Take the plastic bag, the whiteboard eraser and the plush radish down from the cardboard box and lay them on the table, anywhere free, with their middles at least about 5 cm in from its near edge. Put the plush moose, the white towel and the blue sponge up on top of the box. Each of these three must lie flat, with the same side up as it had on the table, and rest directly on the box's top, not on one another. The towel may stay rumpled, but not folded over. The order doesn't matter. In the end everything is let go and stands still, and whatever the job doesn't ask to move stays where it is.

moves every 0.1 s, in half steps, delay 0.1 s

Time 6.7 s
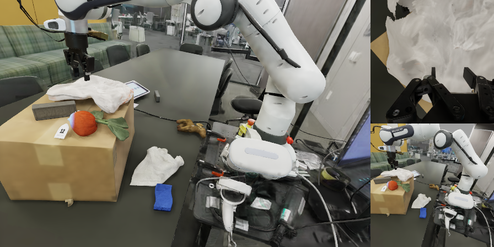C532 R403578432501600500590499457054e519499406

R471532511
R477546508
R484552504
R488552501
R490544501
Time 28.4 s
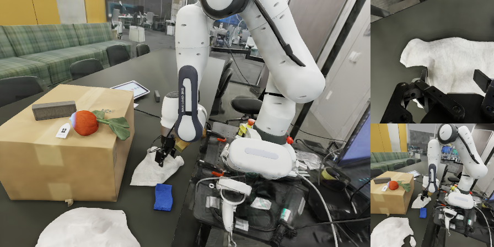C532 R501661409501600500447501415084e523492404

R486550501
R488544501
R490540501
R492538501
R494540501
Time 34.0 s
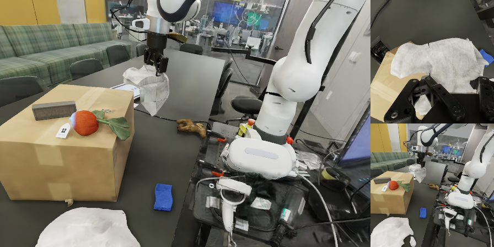C532 R475566435498600502566503425060e580453397

R404454502495458494490
R403464496495460494490
R402470490495462494490
R402478484495464494490
R401484480493464495490
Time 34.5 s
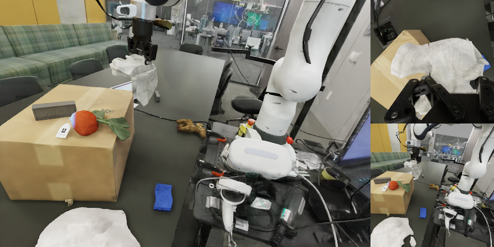C532 R459558437498600503584503446060e570456400

R401492476494464497490
R401498474494466497490
R401506476494466497490
R401512476493466495490
R404518486493474495490
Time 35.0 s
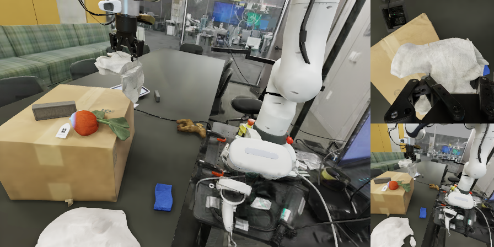C532 R445558435499600503594502465060e558460402

R405520493494482497490
R405524499494490497490
R406526501494494497490
R407530499492496497490
R407532499492498497490
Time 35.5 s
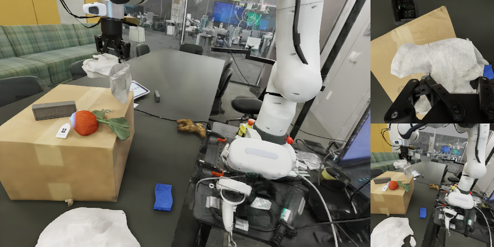C532 R433562437499600503596502472060e547467404

R411538499492498497490
R411540497492498499490
R417546496492498499490
R421554494492498497490
R427560493492498497490
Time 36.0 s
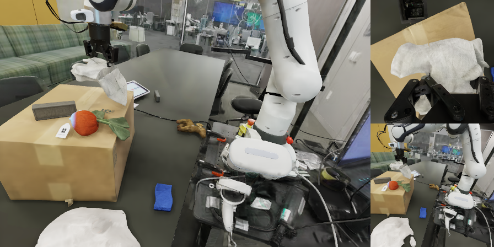C532 R420571440499600503596501472060e534478408

R429562493492498499490
R433564493492498499490
R437564492492500499490
R443566490492500499490
R451562489492500499490
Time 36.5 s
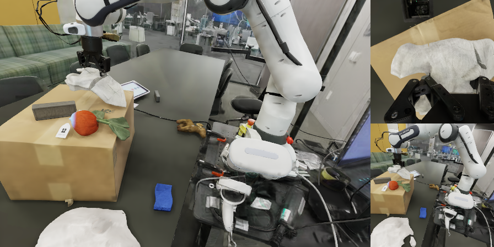C532 R412582442500600503596501473060e526488410

R460550486492500501490
R466542485492500501490
R470532485492500501490
R470528483492500503490
R472524483492500503490
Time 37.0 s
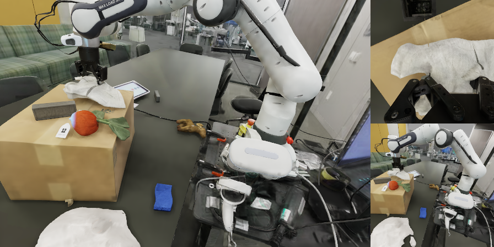C532 R409591443501600503596499473060e521496411

R474522482492500503490
R474520482492500503490
R476520484492500503490
R476520484492500505490
R476520484492500505490
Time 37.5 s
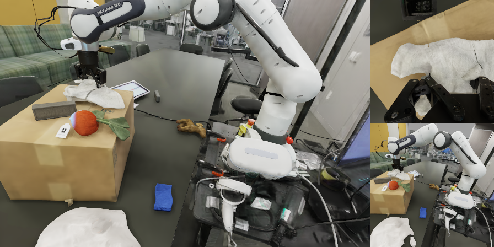C532 R408595443502600503596499473060e520499411

R476514482492500505490
R478510482492500505490
R478504482492500503524
R480502482492500503524
R480502482492500503524
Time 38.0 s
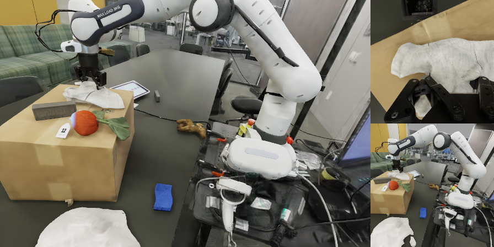C532 R407597443502600503596499473063e519501411

R482504482492500503518
R486504483494500503509
R491504489
R497502494
hold
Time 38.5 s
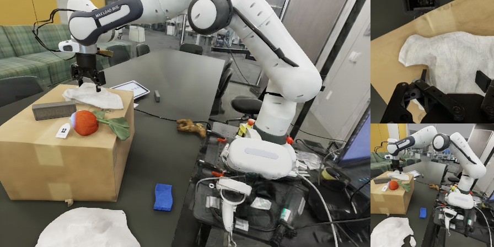C532 R405597441500600500596500472084e519502411

hold
R504498500
R504498500
R504498500
R504498500
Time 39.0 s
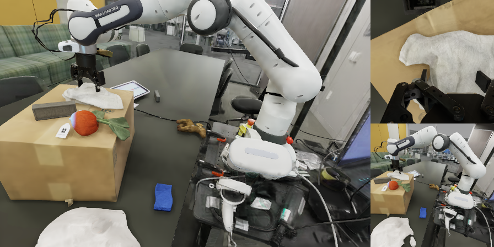C532 R405597441500600500596500473084e519503412

hold
hold
hold
hold
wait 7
R502466500
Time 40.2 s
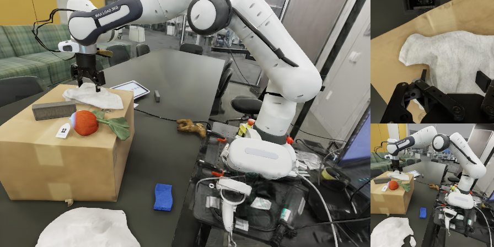C532 R405597441500600500596500473084e519502411

R502432500
R505400489500510500500
R508380481500522500500
R514386460500534500500
R518400442500540500500
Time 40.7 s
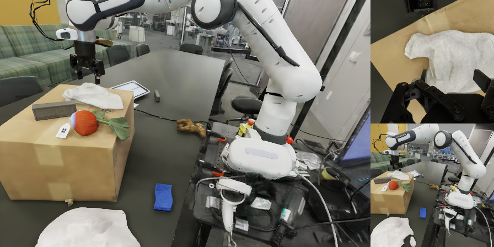C532 R406584440500600499595500468084e521497410

R525426427502540500500
R530446421502540498500
R537462424502538498500
R539470430502536498500
R542478434502536498500
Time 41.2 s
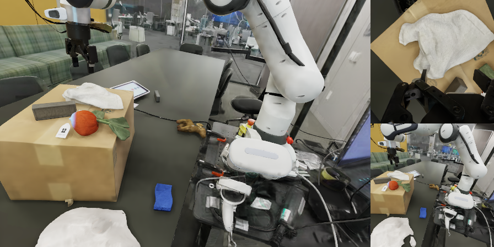C532 R408568425500600499585499448084e526487405

R540482436502536500500
R538488436502534500500
R536494434504534502500
R532500435504534504500
R530504435504534504500
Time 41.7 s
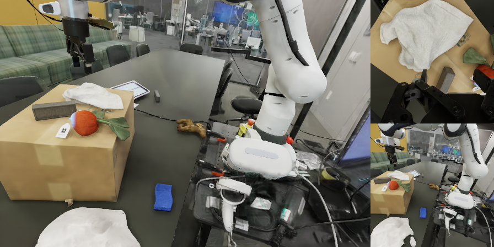C532 R415565412502600498574497433084e531479399

R530508437504534504500
R528510439503534506500
R528512439503532506500
R528514439503532506500
R528516439503534506500
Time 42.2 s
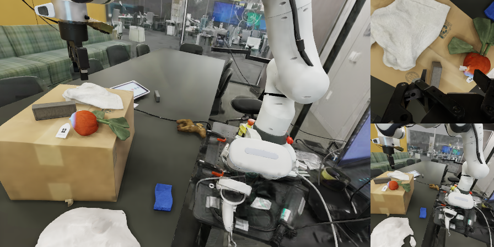C532 R419566401502600499563497422084e535475395

R528516437503534506500
R526518439503534506500
R526518439502532504500
R526522441504532504500
R524524441505532506500
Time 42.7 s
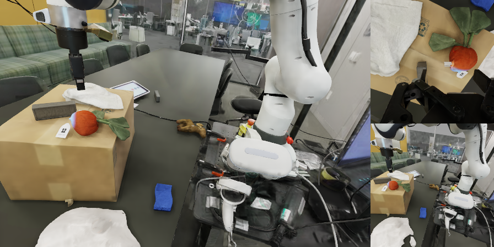C532 R424569388503600499549497413084e539472391

R516520460503526506500
R513520467503524506500
R512520475503522506500
R510520475503522506500
R506516481503518506500
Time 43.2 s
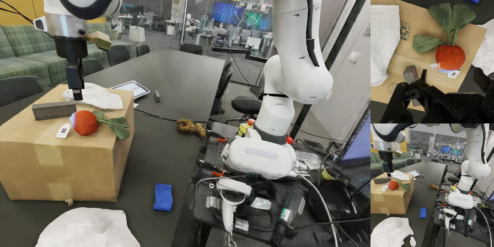C532 R428573379503600499536498407084e541470388

R504516483503516506500
R501516488503514506500
R501516490503514506500
R499516490503514506500
R499516488503514506500
